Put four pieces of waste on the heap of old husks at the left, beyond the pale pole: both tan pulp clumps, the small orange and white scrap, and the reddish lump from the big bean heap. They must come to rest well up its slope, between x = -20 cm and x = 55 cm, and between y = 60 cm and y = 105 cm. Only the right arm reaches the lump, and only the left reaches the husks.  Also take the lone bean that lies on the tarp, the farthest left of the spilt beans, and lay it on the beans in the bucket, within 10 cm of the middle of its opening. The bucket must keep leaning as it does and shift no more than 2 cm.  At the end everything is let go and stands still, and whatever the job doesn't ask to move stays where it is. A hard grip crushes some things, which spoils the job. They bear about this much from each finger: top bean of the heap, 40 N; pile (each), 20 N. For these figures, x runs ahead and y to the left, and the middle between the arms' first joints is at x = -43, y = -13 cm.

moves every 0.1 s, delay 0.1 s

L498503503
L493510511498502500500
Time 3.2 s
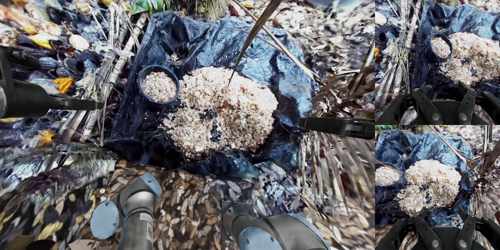C568 R583568277505587550599503486088 L417571299509588547599498484088

L485523524496504500500
L476540539493507500500
L469560553490510500500
L465581564488513501500
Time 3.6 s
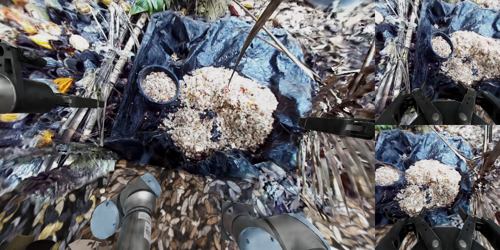C568 R583568277505587550599503486088 L414576304511589544598497482088

L464603572486515501500
L473586557489513501500
L476603557488514500500
L481620555486516500500
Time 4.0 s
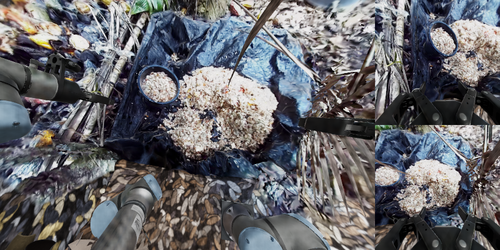C568 R583568277505587550599503486088 L406596320514593533596496471088

L487599543489513500500
L491619542487515500500
L498635537486516500500
L500610527489513500500
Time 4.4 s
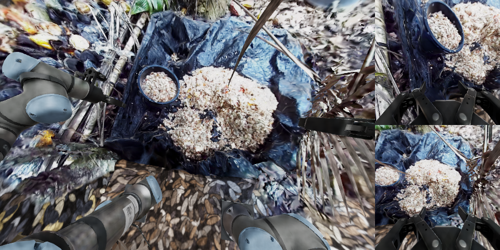C568 R583568277505587550599503486088 L402622331518596522592492461088

L505626522488515500500
L511634513487516500500
L510607508490513500500
L514614501489513500500
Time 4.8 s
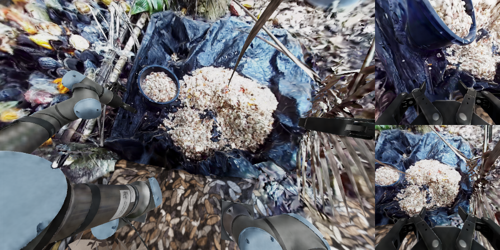C568 R583568277505587550599503486088 L402652337520598510586487451088

L517613495490513500500
L519611490490513499500
L518601487491512499500
L515578488493510499500
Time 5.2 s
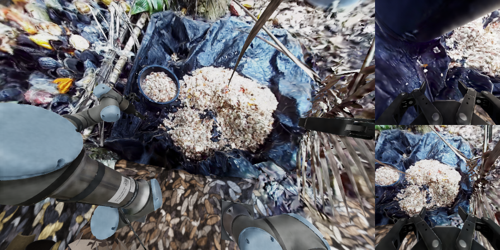C568 R583568277505587550599503486088 L406679337521598499580482443088

L511552490495506500500
L507530494497504500500
L504516496
L502508498
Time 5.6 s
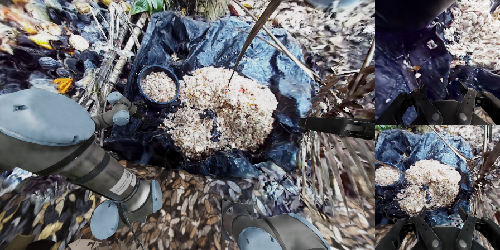C568 R583568277505587550599503486088 L408693335521598493577479439088

L501504499
L500502499
hold
hold
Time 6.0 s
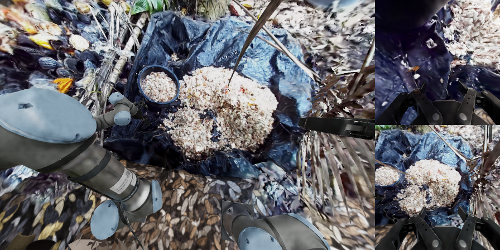C568 R583568277505587550599503486088 L409695335521598492576479439088

hold
hold
L500500500500500500460
L500501500500501500460
L501502500500502500460
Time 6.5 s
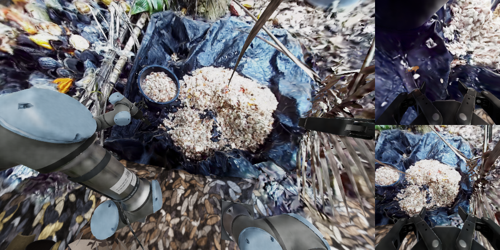C568 R583568277505587550599503486088 L409695334521598492576479439087

L501503500
L501504500500502500460
L501504500500502500469
L500504501500502500480
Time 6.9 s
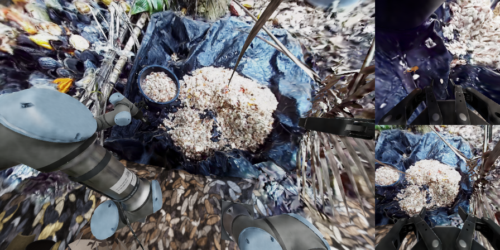C568 R583568277505587550599503486088 L409696334521597492575479438047

L500504501500502500480
L500504501500502500494
L500503501
L501503501
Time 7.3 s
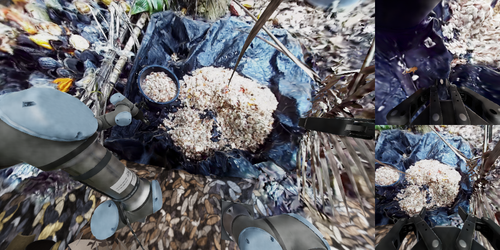C568 R583568277505587550599503486088 L409697334521597491574479436027

L501503501
L501504501501501500500
L501503501
L501504500
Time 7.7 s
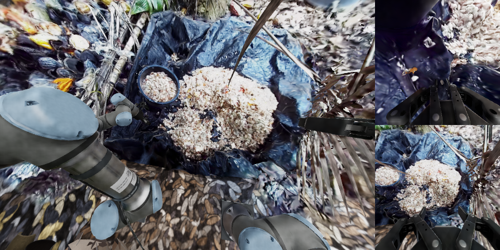C568 R583568277505587550599503486088 L409698334520597491574479436027

L501504500
L501504500
L500500500
hold
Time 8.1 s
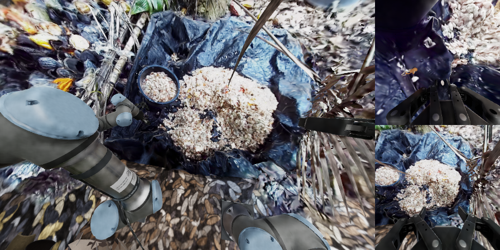C568 R583568277505587550599503486088 L409698334520598492573479435027

L500499500
hold
L500499500500500500473
L500499500500500500473
L500499500500500500473
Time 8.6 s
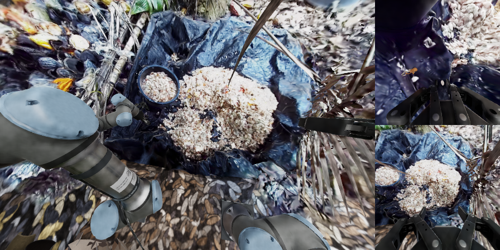C568 R583568277505587550599503486088 L409698334520598492573479435026

hold
L500494499500500500488
L500494499500500500488
L500500500500500500488
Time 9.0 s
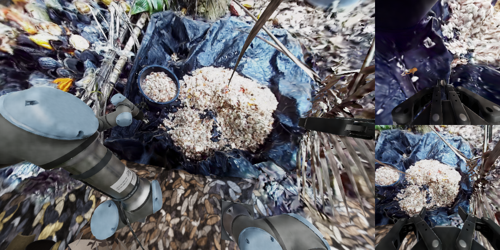C568 R583568277505587550599503486088 L409698334520598492573479435012

L500500500
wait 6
L498487498501500501490
L497475496
L498455483504501505490
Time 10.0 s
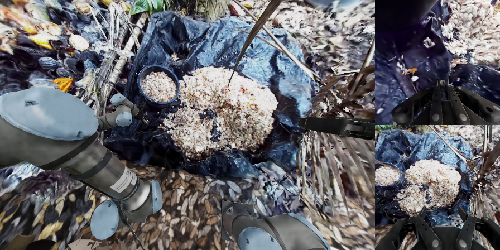C568 R583568277505587550599503486088 L409697334520598492573479435012

L498439472506502508490
L501427464509502511490
L503418459510503514490
L504436468509502511490
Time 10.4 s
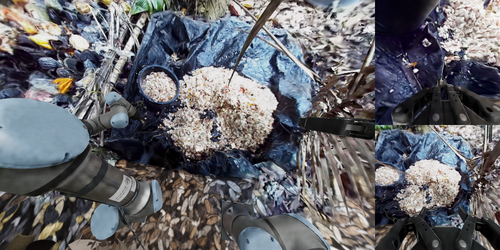C568 R583568277505587550599503486088 L409684329515599496573486434012

L509432481510502512490
L514428494511502513490
L520425515511503515490
L525422531512503515490
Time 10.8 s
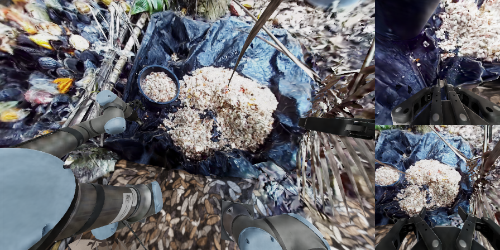C568 R583568277505587550599503486088 L411668323504600504573500432012

L521440530509502512490
L523441541509502512490
L526442547509502512490
L529438556510502513490
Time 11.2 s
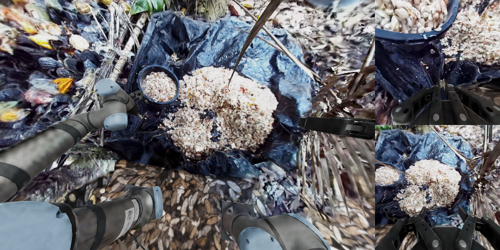C568 R583568277505587550599503486088 L416652330493599512571513431012

L523450545508502510490
L525448548509502510490
L524450547509502510490
L525449548509502510490
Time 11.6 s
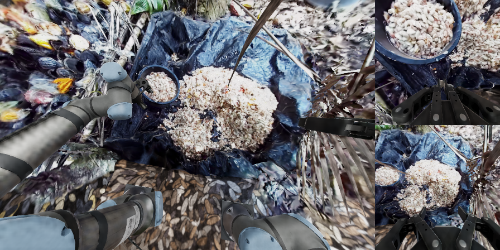C568 R583568277505587550599503486088 L422639342484597519568525431012

L522454543508502509490
L519461536506502508490
L513473525504501505490
L509483516503501503490
